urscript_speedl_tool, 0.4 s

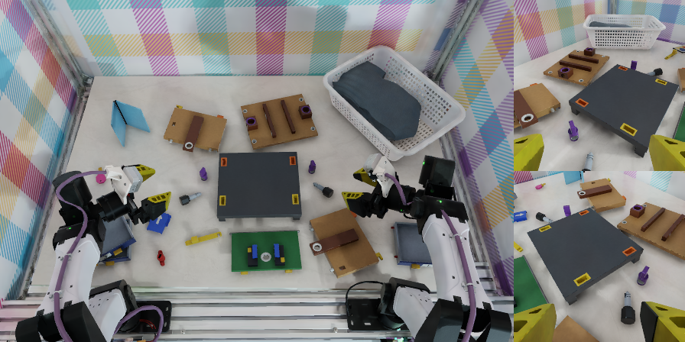R 208 782 412, -76 41 49, 55 2 84, 55. L -233 777 416, 78 21 59, 60 0 -80, 70. Camera 967, -1 87 50, 100 1 0

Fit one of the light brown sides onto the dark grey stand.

speedl(in_tool([-0.062, -0.061, 0.038, 0.33, -1.16, -0.43]), a=5) # right
rq_move(104) # right
speedl(in_tool([0.000, 0.000, 0.000, 0.00, 0.00, 0.00]), a=5) # left
rq_move(64) # left
